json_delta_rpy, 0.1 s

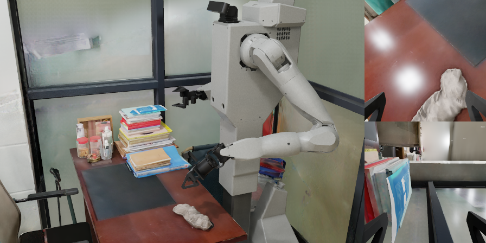R 181 -548 317, 98 21 1, -1 0 100, 90. L 402 272 189, 63 -32 -71, -58 -80 -16, 89. Camera 917 1640 1004, -32 -88 -34, -94 34 0

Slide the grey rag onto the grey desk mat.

{"right": {"grip": 1.00}, "left": {"position": {"x": -3.1, "y": 0.6, "z": -6.2}, "rotation": {"roll": 1.6, "pitch": 2.3, "yaw": -3.2}}}
